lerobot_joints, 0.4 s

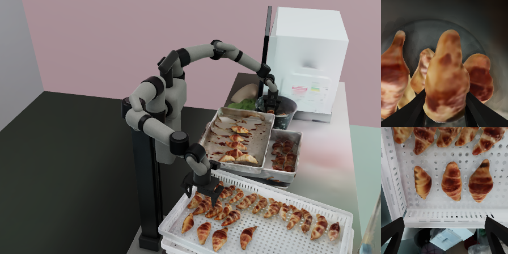R joints -92 88 -76 -68 9 -17 -90, 344 -567 365, 0 0 -100, 98 -20 0, 89. L joints -88 49 -104 -56 31 -12 -62, 503 368 177, 1 -16 -99, -100 -1 0, 38. Torso joints 707. Base. Camera 563 -1493 1318, -22 79 -56, 96 27 0
{"right_j1.pos": -91.7, "right_j2.pos": 87.7, "right_j3.pos": -76.2, "right_j4.pos": -68.0, "right_j5.pos": 8.6, "right_j6.pos": -16.9, "right_j7.pos": -90.4, "right_grip.pos": 99, "left_j1.pos": -87.9, "left_j2.pos": 48.5, "left_j3.pos": -104.0, "left_j4.pos": -56.0, "left_j5.pos": 31.0, "left_j6.pos": -12.3, "left_j7.pos": -62.2, "left_grip.pos": 42, "t1.pos": 707.4, "forward.pos": 0.0, "left.pos": 0.0, "turn_left.pos": 0.0}

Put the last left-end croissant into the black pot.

{"right_j1.pos": -91.7, "right_j2.pos": 87.7, "right_j3.pos": -76.2, "right_j4.pos": -68.0, "right_j5.pos": 8.6, "right_j6.pos": -16.9, "right_j7.pos": -90.4, "right_grip.pos": 100, "left_j1.pos": -87.9, "left_j2.pos": 48.4, "left_j3.pos": -104.1, "left_j4.pos": -56.0, "left_j5.pos": 31.0, "left_j6.pos": -12.3, "left_j7.pos": -62.2, "left_grip.pos": 62, "t1.pos": 707.4, "forward.pos": 0.0, "left.pos": 0.0, "turn_left.pos": 0.0}
